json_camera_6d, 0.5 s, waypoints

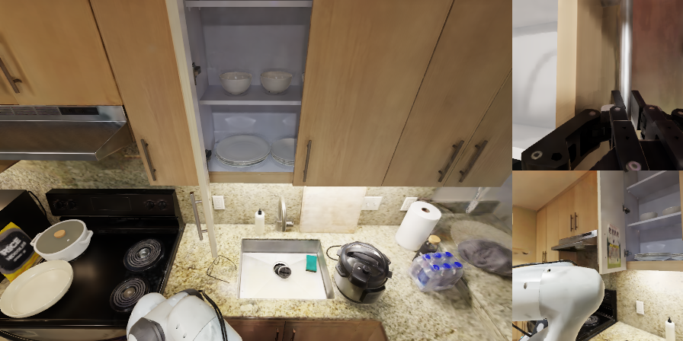R -412 895 1073, 36 48 80, 1 86 -51, 13. Camera 1273, 0 -82 -57
{"arm": {"position": [-0.412, 0.895, 1.073], "rotation": [0.932, -0.189, -0.308, 0.005, 0.859, -0.512], "gripper": 0.013}}

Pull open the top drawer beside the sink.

{"arm": {"position": [-0.408, 0.915, 1.048], "rotation": [0.939, -0.185, -0.291, -0.008, 0.832, -0.555], "gripper": 0.000}}
